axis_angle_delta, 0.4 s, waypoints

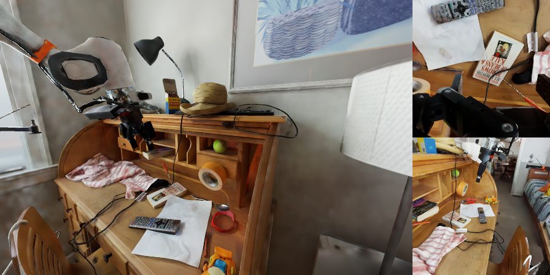R 551 -112 296, 25 -1 -97, -21 98 -6, 88. Camera 318 -598 435, 77 61 -19, 62 -79 1

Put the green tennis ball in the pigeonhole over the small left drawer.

position: 8.9 -10.1 0.0; rotation: 0.24 -0.97 0.00 28.9
